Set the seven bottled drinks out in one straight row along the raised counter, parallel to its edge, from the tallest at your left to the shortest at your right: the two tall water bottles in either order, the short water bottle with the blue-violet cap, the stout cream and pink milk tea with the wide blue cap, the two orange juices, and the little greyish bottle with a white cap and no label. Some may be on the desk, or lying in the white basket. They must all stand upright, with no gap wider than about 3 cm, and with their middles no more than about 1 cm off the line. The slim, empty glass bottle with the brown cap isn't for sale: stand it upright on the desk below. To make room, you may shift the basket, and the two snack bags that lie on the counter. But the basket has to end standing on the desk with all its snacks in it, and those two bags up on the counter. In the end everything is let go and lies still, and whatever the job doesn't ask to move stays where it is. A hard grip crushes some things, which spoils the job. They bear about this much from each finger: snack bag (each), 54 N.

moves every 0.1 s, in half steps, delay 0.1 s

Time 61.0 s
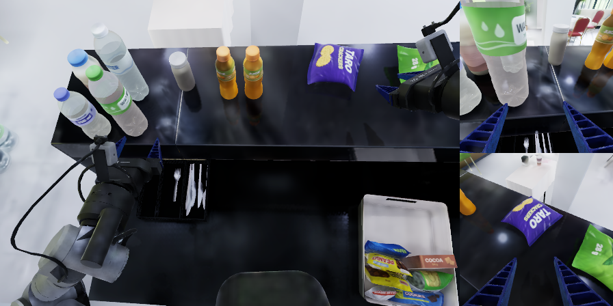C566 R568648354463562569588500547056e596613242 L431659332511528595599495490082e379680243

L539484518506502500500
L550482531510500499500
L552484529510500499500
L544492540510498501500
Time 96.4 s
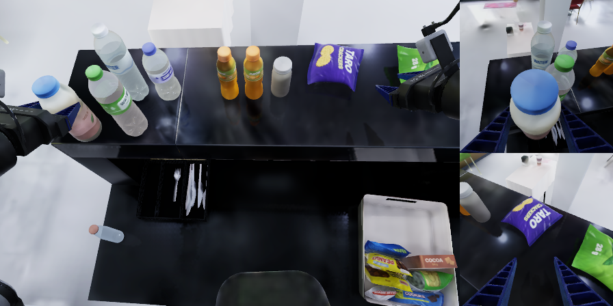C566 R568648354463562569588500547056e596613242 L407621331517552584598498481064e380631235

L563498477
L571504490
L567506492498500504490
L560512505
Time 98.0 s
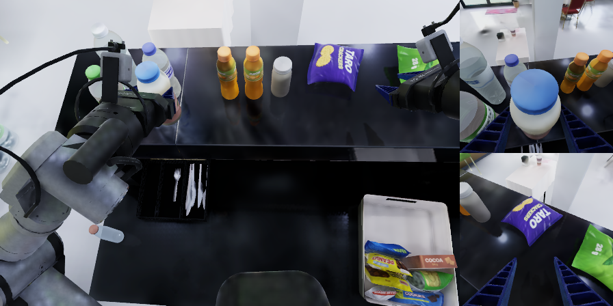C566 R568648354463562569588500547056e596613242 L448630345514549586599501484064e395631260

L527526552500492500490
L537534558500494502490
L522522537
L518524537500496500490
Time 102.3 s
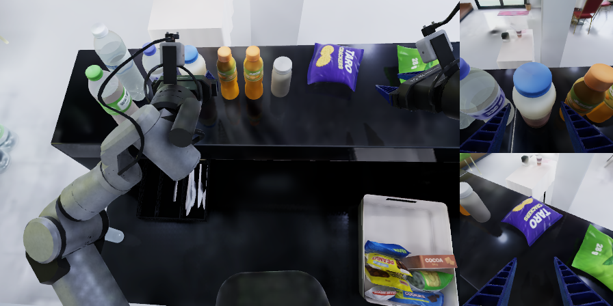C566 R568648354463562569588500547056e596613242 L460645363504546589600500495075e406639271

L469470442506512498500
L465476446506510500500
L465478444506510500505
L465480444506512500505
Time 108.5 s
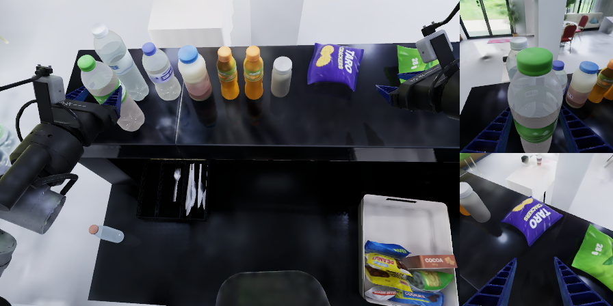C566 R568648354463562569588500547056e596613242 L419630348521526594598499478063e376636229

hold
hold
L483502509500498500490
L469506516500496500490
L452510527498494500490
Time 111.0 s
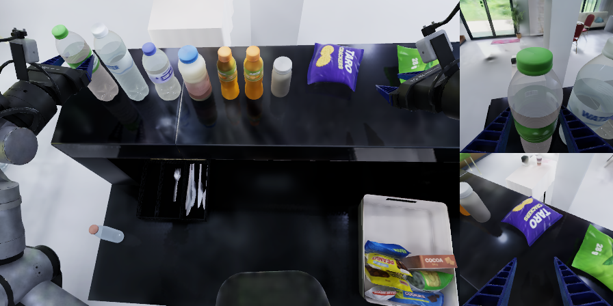C566 R568648354463562569588500547056e596613242 L395637375520526594598500479063e382648252

L506500498
L506500498
L504500500
hold
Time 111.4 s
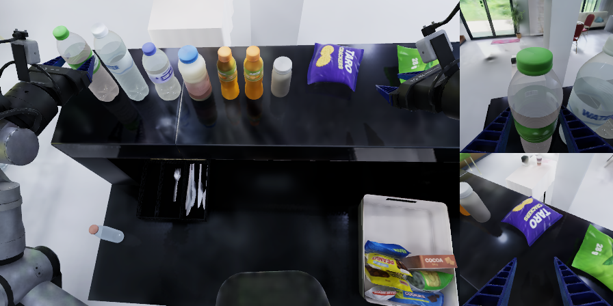C566 R568648354463562569588500547056e596613242 L396637375520526595598500479063e382648252

L504500500
L504500500
L504500500
hold
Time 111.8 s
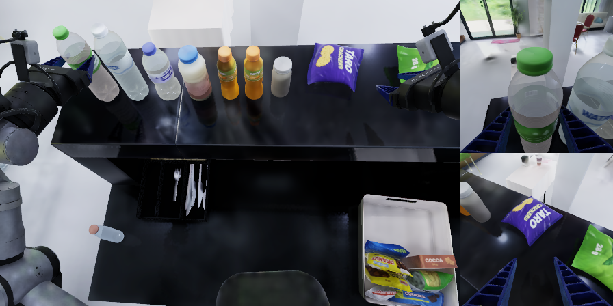C566 R568648354463562569588500547056e596613242 L396637375520526594598500479063e382648252

hold
hold
hold
L500500500500502500514
L500500500500502500512
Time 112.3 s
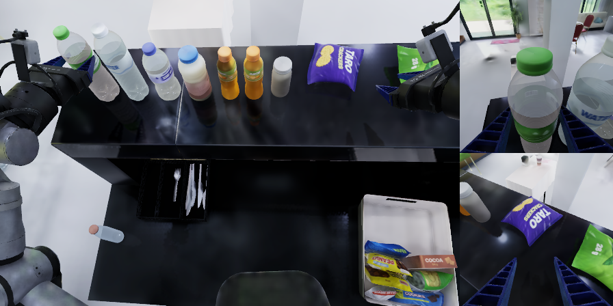C566 R568648354463562569588500547056e596613242 L396637375521525594598500478066e382648252

L498502500498500500508
L500512500
L500510500
L500508500
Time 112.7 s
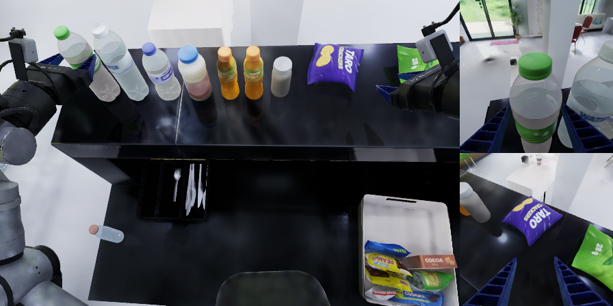C566 R568648354463562569588500547056e596613242 L396636375521525594598500478074e382648252

L497498486
L494486470
L487466453
L485462443
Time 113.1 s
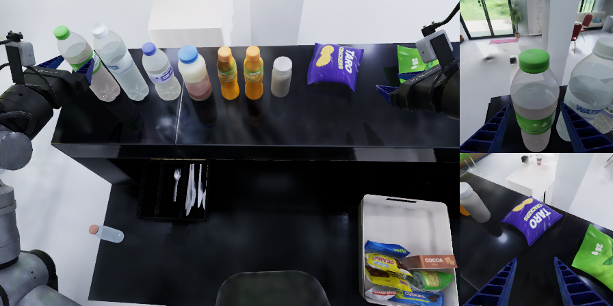C566 R568648354463562569588500547056e596613242 L395634370521526594598500478074e380646247

L482452427
L481446415
L487462449
L495490486
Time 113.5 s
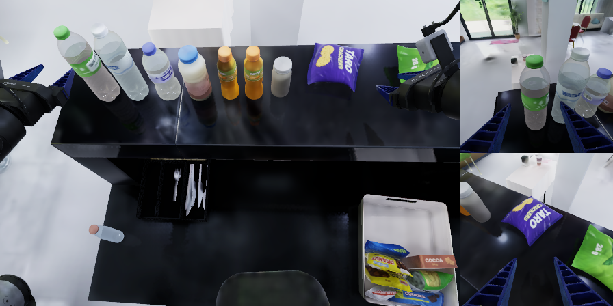C566 R568648354463562569588500547056e596613242 L391624356521525594598500478074e376641237

hold
hold
hold
hold
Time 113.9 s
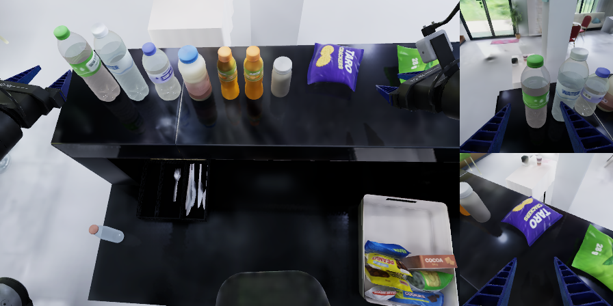C566 R568648354463562569588500547056e596613242 L392625356521526594598500478074e376641236

hold
hold
hold
hold
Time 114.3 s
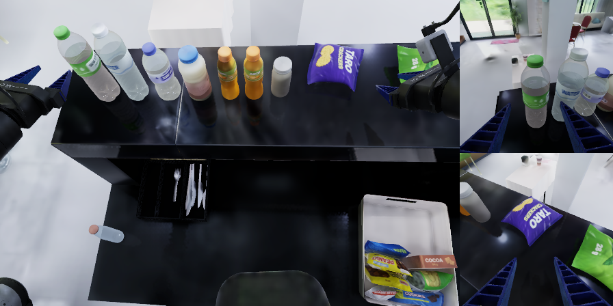C566 R568648354463562569588500547056e596613242 L392625356521526594598500478074e376641236

hold
hold
hold
hold
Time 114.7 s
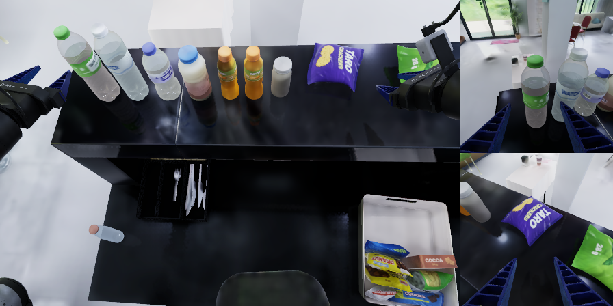C566 R568648354463562569588500547056e596613242 L392625356521526594598500478074e376641236

hold
hold
hold
hold
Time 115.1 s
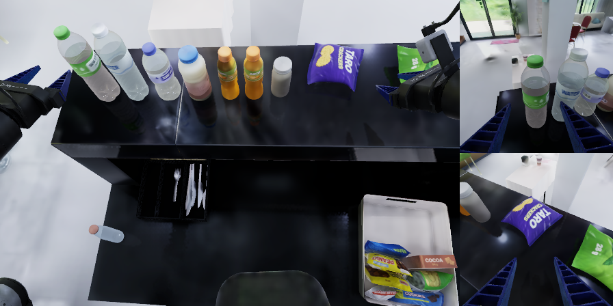C566 R568648354463562569588500547056e596613242 L392625356521526594598500478074e376641236

done
